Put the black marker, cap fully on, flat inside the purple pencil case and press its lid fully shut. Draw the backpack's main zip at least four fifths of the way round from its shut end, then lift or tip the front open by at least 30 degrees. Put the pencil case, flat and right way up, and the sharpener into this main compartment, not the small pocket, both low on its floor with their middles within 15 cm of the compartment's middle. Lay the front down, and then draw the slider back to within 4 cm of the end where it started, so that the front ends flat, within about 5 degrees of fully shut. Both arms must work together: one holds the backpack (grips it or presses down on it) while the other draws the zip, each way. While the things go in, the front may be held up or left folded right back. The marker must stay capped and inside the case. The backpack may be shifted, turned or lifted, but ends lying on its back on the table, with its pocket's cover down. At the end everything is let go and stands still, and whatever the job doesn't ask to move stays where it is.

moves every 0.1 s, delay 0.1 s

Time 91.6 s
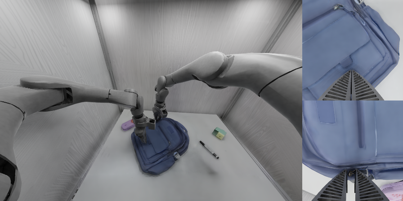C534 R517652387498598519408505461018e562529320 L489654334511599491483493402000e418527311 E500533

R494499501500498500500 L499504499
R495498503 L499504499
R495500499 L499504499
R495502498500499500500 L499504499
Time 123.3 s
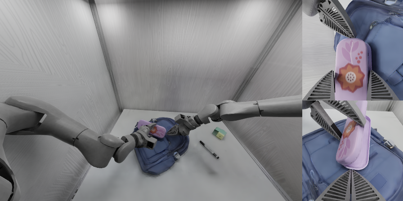C533 R528639350440578516518493598000e628532278 L502633352544553572475585453083e404538306 E500533

R507493499 L499500497509501497500
R507494499 L500500497508501497500
R506495499e501491498 L499502496507501498500
R506496499e501489499 L499501497507501498500
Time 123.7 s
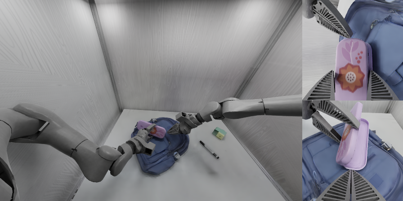C533 R530637348440579516518494598000e628531276 L501633351547542577477591464083e404545305 E500533

R503492504 L500501497506501497500
R502493502 L500501497505501498500
R503496499 L501501496505501498500
R505498499 L501501497505500498500
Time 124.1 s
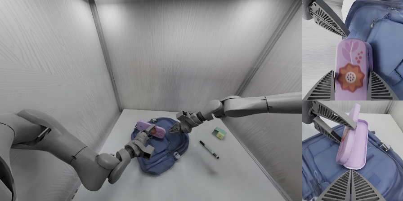C533 R530633349440578517518493598000e629528276 L501633351549534580480594473083e404550303 E500533

R505499498e500491500 L501502496504500498500
R505500498e500490501 L501500498503501498500
R502495504 L500500499503501499500e494509491
R503497503 L501499498503501498500e494511490
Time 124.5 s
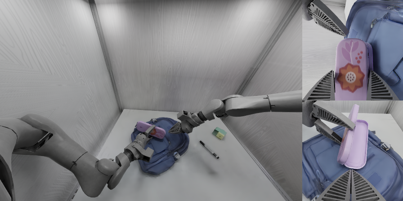C533 R531632349440578516518493598000e629526275 L501632350551528582481596479083e404554301 E500533

R503499500 L498504497502500499500
R503500499 L500501498
R504500498 L501499499502500498500
R505501498 L502498499503500498500e495511490
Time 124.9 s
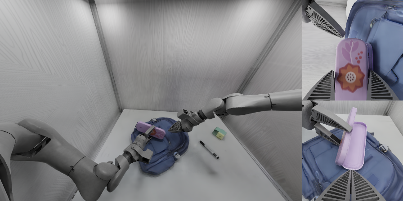C533 R530630349440578517518493598000e629525275 L500633349551526582482597481083e403557299 E500533

R505501499 L502500498503501499500e495511489
R504501499e500495500 L499505496501500499500
R504502498e500495500 L500502498502500499500
R503499501 L501500498
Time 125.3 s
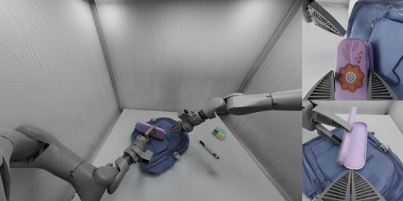C533 R531630348440579516518494598000e629525275 L500633349551522583483597485083e401560296 E500533

R503499500 L501500498502501499500
R502499499 L502498499503501498500e495508490
R503500499 L502500498503501498500e494510488
R503501499 L499505496
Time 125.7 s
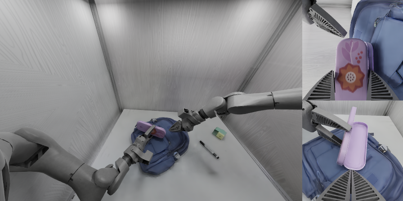C533 R531628349440578517518493598000e629524274 L501632349552517584485598489083e401562294 E500533

R504502499 L500503497
R504503498
R504504498
R504504499
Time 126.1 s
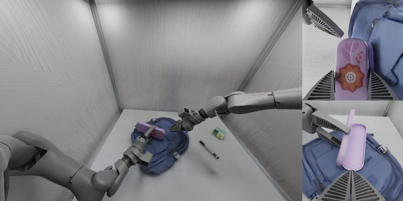C533 R531628349440578517518493598000e629524274 L500633349552518583485598489083e400563293 E500533

R504504499
R503503499
R502502499
hold
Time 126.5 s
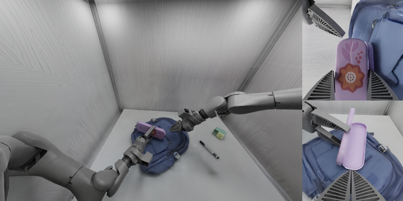C533 R532629348440579516518493598000e629524274 L501633348552518583485598489083e400563293 E500533

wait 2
R507501503500503498500e501499497
R524503508497512496500e503499491
R541503509494520494500e504499485
R551504503492524492500e505499481
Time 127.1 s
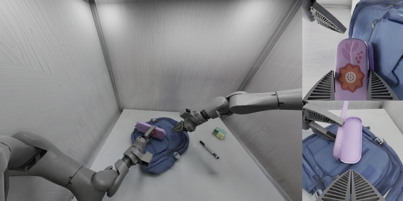C533 R541631350448583521533497594000e630524271 L501633348552518583485598489083e400563293 E500533

R550503493490523492500e504501481
R540501485491518493500e503503484
R524499488494511496500e502503489
R508496497498504499500e501501496
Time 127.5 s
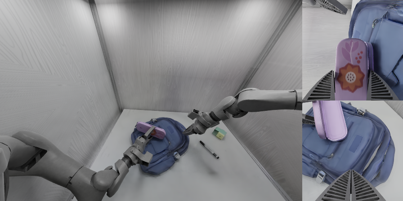C533 R558633345462590521556504583000e631524265 L501633348552518583485598489083e400563293 E500533

R501498501
hold
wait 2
R511506501498504498500e500501502
R543524499494513492500e499506504
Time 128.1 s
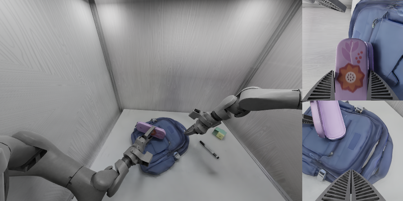C533 R559633346464591522559504581000e631525264 L501633348552518583485598489083e400563293 E500533

R581545487487521486500e499512505
R602556466481526482500e499517505
R603554447479526481500e499519504
R586543437480520484500e499517501
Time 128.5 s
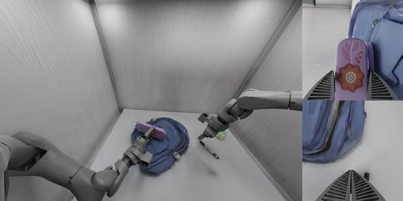C533 R596651338492599510583501556000e631529266 L501633348552518583485598489083e400563293 E500533

R555526452486512490500e500511500
R522511476493505496500e500506500
R505503493
R501502497
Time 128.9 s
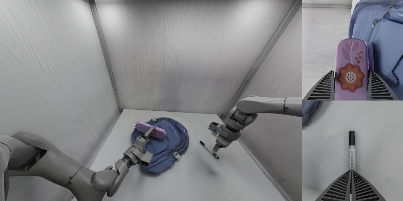C533 R610657327501600498588500547000e631533266 L501633348552518583485598489083e400563293 E500533

R500502498
hold
hold
hold
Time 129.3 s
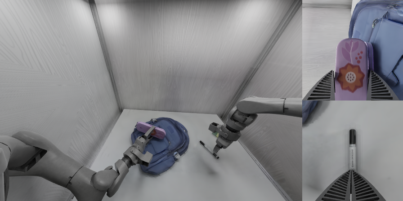C533 R610658326501600497588500547000e631533267 L501633348552518583485598489083e400563293 E500533

hold
R500503500500500500540
R500505501500500500540
R500506502501500500527
R500506502501500500506
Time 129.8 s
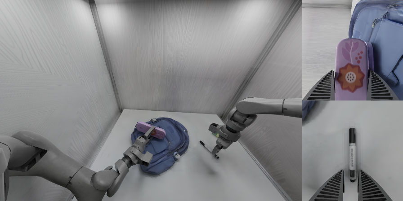C533 R610659326501600497588500547038e631532267 L501633348552518583485598489083e400563293 E500533

R499506502e499487509
R500506501e499485510
R501498515
R500500510
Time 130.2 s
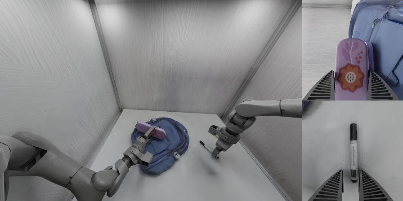C533 R610661326501600497589500546038e631530269 L501633348552518583485598489083e400563293 E500533

R500503503
R500504501
R499504501
R499503501
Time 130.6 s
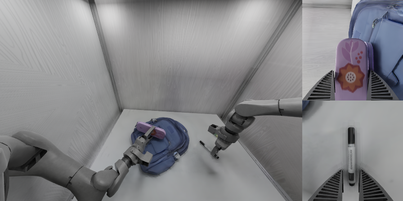C533 R610663326501600497589500546038e630530270 L501633348552517583485598489083e400563293 E500533

R499503501
R499503502
R499503502
R499502503
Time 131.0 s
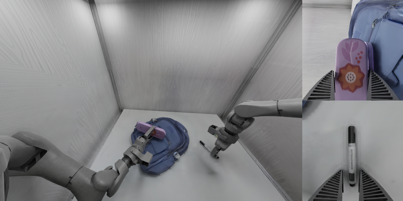C533 R610664326501600497589500546038e630530270 L501633348552517583485598489083e400563293 E500533

R499502503
R499503502
R499503502
R499503502
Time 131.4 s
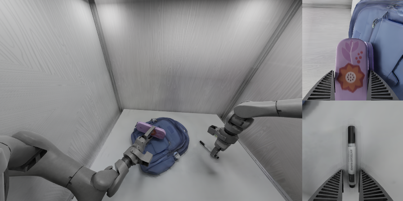C533 R611665326502600497589500546038e630530271 L501633348552517583485598489083e400563293 E500533

R499502502
R499501502
R499500503e499496504
R499500503
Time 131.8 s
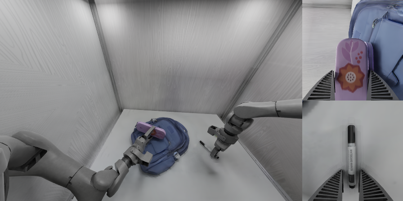C533 R611665326501600497589500546038e630530271 L501633348552517583485598489083e400563293 E500533

R499499503
R499499503
R499499503
R499499503
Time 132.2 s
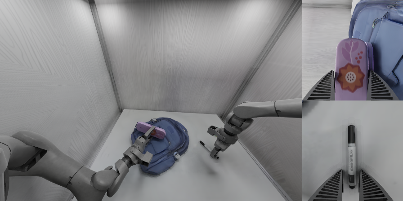C533 R610665326501600497589500547039e630529272 L501633349552517583485598489083e400563293 E500533

hold
hold
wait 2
R500500500500500500495
R500500500500500500495
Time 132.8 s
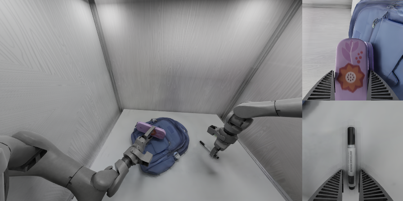C533 R610665327501600498588500547037e630529272 L501633349552517583485598489083e400563293 E500533

R500500500500500500490
R500501499500500500490
R500501499500500500490
R500500500500500500490
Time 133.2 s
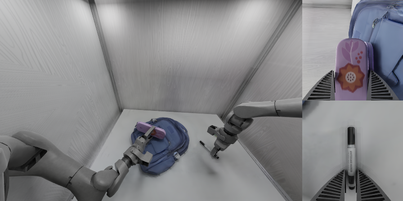C533 R610665327501600498588500547022e630529272 L501633349552517583485598489083e400563293 E500533

R500500500500500500490
R500500500500500500491
R500500500500500500492
R500500500500500500495
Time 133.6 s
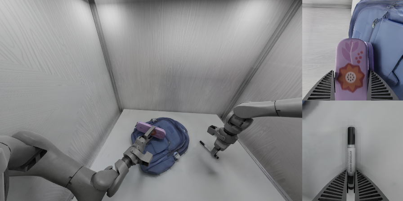C533 R610665327501600498588500547015e630529272 L501633349552517583485598489083e400563293 E500533

R500500500500500500495
R500500500500500500505
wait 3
R500488500
R500475500
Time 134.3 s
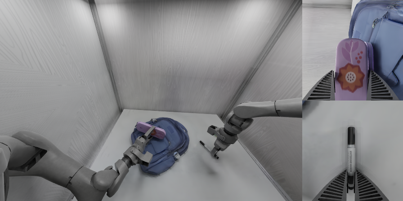C533 R610664327501600498589500547015e630528272 L501633349552517583485598489083e400563293 E500533

R494467512500495500500
R487464526500491500500
R486463532500488500500
R488464531500488499500
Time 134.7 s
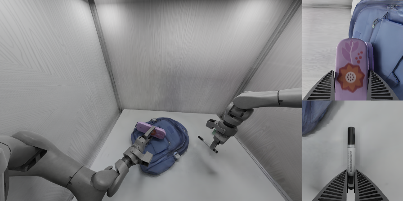C533 R604650334499600497583502555015e628522275 L501633349552517583485598489083e400563293 E500533

R488463531500489499500
R487463531500488499500
R488463531501488499500
R487464532501488499500
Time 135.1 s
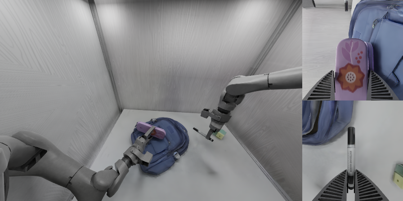C533 R598636345500600497573502568015e624513284 L501633349552517583485598489083e400563293 E500533

R492478522501493499500
R498492510
R501499503
R500499502
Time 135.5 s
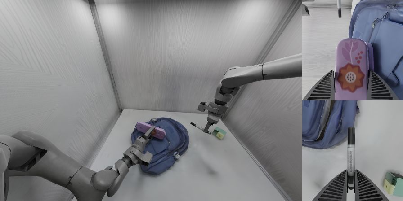C533 R596630350500600498569501573015e621509288 L501633349552517583485598489083e400563293 E500533

R500499502
R500499502
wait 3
R499499504e498500504
R494497514499496499500e492501513
R484497524498492498500e483505526
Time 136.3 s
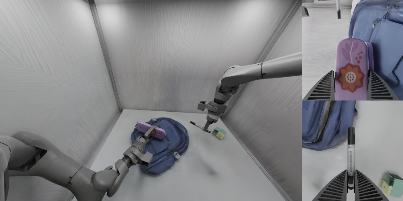C533 R594628354501600499567501574015e618509291 L501633349552517583485598489083e400563293 E500533

R471500531497489498500e473510537
R454505531495487499500e465518543
R433511526494485501500e456527546
R415518514492485504500e450537544
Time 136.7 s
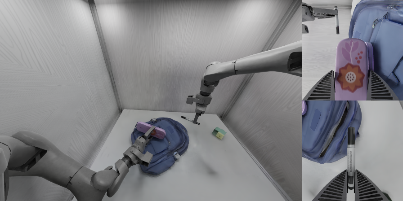C533 R574626370501600496552503585015e605516306 L501633349552517583485598489083e400563293 E500533

R402523499489486507500e446544538
R398526484487488510500e445548530
R402525472487490511500e449548520
R415521466487493510500e455544511
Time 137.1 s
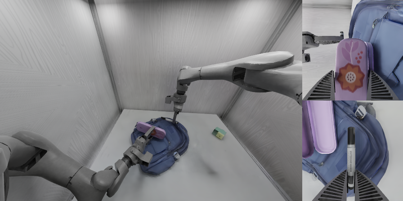C533 R532631368488598482534521592015e586530318 L501633349552517583485598489083e400563293 E500533

R436516467489496508500e465535506
R462512476493498505500e479522502
R487508488496499501500e491510500
R499504496
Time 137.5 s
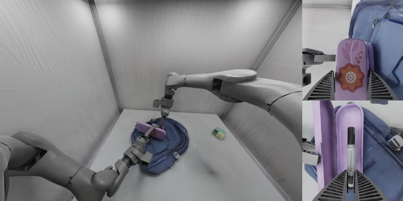C533 R514634359481594471528533590015e575540320 L501633349552517583485598489083e400563293 E500533

R501503498
R502503498
R502503498
R501502498
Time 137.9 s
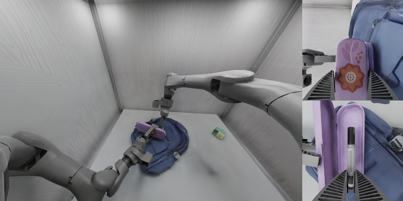C533 R514635359482594471528533590015e574541320 L501633349552517583485598489083e400563293 E500533

R501501499
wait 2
R498504498
R496507497
R494507497
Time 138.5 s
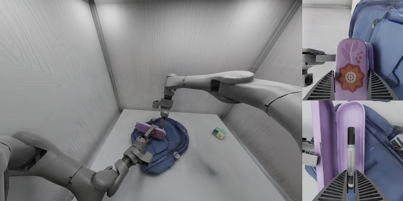C533 R515637358482594471528533590015e574541320 L501633349552517583485598489083e400563293 E500533

R494505496e498494501
R494505497e499491502
R495500504
R494499503
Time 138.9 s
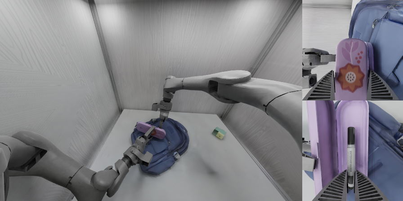C533 R513640357483594470529534590015e573541320 L501633349552517583485598489083e400563293 E500533

R495501500
R495502499
R496501498e500493501
R496501498e499492502
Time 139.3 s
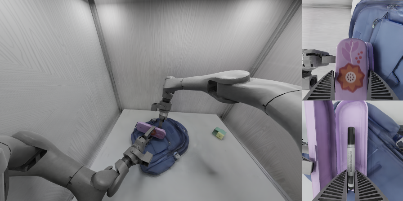C533 R512641355482594470529534589015e573541320 L501633349552517583485598489083e400563293 E500533

R496498505
R496499504
R497500503
R497501502
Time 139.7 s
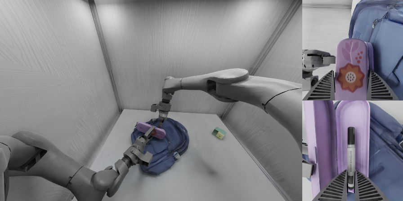C533 R511641356482594471529533590015e572540321 L501633349552517583485598489083e400563293 E500533

R497501500
R498502500
R497502499e499495501
R497502499e499494501
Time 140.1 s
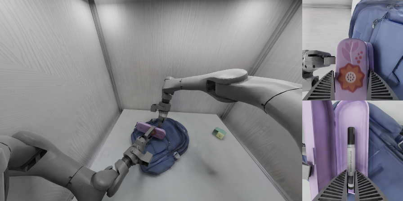C533 R511643355483594470529534589015e572540321 L501633349552517583485598489083e400563293 E500533

R496498504
R497499504
R497500503
R497501502
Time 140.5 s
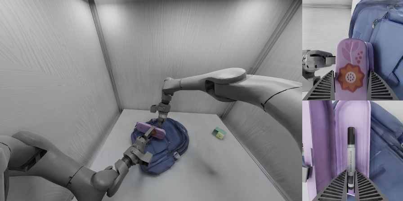C533 R511643356482594471529533590015e571539321 L501633349552517583485598489083e400563293 E500533

R497501501
R498501500
hold
hold
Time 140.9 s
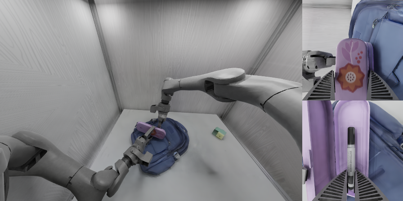C533 R510644356482594471529533590015e571539321 L501633349552517583485598489083e400563293 E500533

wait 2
R499500500500500501514
R499500500500500501512
R500500500500500500507
hold
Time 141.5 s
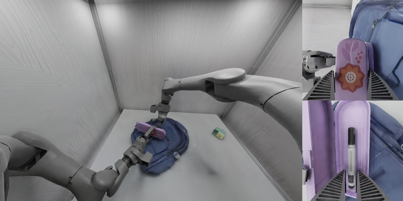C533 R510644356482594471528533590025e571539321 L501633349552517583485598489083e400563293 E500533

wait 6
R502494501
R504489501
R505487502
R507487504
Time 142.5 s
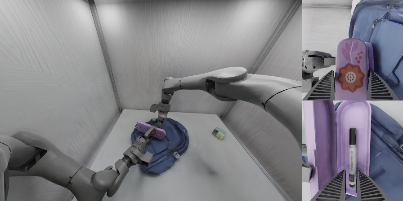C533 R510641356482594471528533590025e572538321 L501633349552517583485598489083e400563292 E500533

R509487505 Le496503493
R510486507 Le495504492
R509486507 L498504498
R506490506
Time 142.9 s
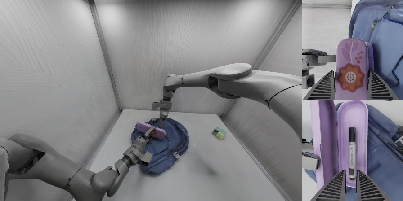C533 R514637358482594470528534590025e574535321 L500633348552518583485598489083e399564291 E500533

R509493502 L501499501498500501500
R512493499e513486499 L501500502496499501500
R514493497e515484498 L500498504496499502500
R512490499 L499499505495499503500
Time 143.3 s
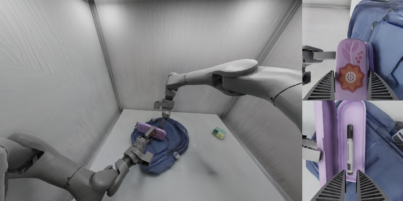C533 R518635357483594470528534590025e577531321 L501633348552522583484597484083e399562292 E500533

R513491498 L499499505495499502500
R513492497 L499498504495499502500
R508494498 L498499503496499502500
R500500500 L500500500500500500500 B500500500
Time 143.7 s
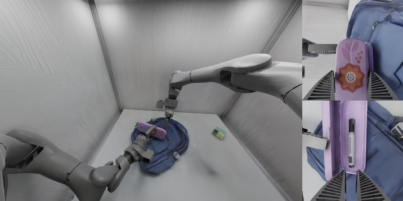C533 R523633356483594471528533590025e582528320 L502634349551528581482596478083e399560293 E500533

R500500500 L500500500500500500500
L496501496
L497501496
L498501498
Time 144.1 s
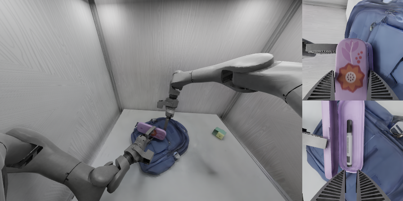C533 R523633356483594471528533590025e582528320 L501634348551528581483596478083e399560293 E500533

hold
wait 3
Le507494511
Le515488522
L500500500500500500500
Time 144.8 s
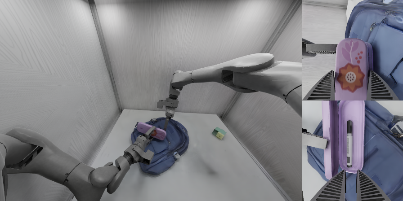C533 R523633356482594471528533590025e582528319 L501634347551527582484596478083e399560294 E500533

L500500500500500500500
hold
L498504498
L499503500
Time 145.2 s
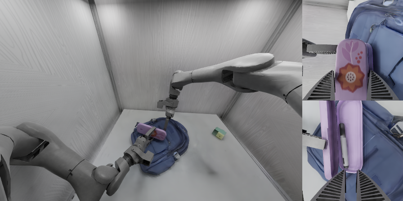C534 R526639353482594471528533590025e586534317 L505640344551527582484596478083e405565294 E500533

L499503500e495504494
L499503499e495504494
L499504498
L500502499
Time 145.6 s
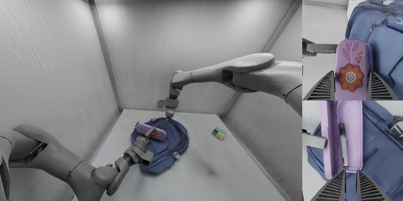C534 R526639353482594471528533590025e586534317 L505640344551527582484596479083e404565293 E500533

L500502499
R505498498 L502501501
R511497496 L503501502499500502500
R514496497 L504501502498499503500
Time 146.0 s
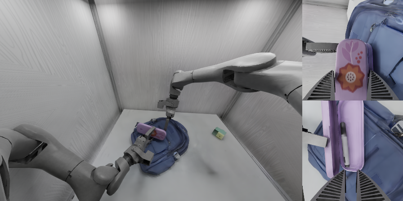C534 R528638352482594470528534590025e588533316 L505640345551528582484596478083e405565294 E500533

R514495498 L504500503
R514495498 L504499503499500502500
R513496498 L503498503
R514496498 L503497505499499502500
